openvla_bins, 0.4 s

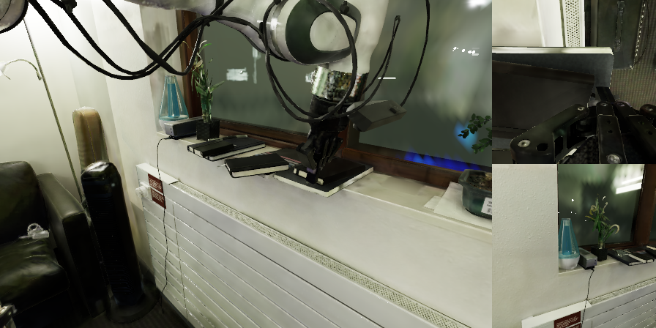R 138 27 549, -10 87 47, -74 25 -62, 0. Camera 250, -2 -94 -34

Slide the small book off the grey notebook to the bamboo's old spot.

128 128 128 128 128 127 0
